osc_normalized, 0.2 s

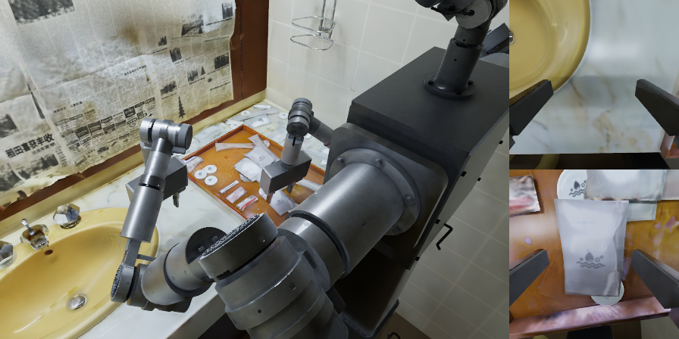R 371 -67 40, 18 -3 -98, -18 -98 -1, 75. L 512 266 113, 12 -1 -99, 1 -100 1, 77. Camera -133 549 864, 53 -52 -67, -71 -71 0

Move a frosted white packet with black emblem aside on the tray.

[0.000, 0.001, -0.080, 0.005, 0.004, 0.004, -0.84, 0.000, 0.000, 0.000, 0.000, 0.000, 0.000, -0.91]
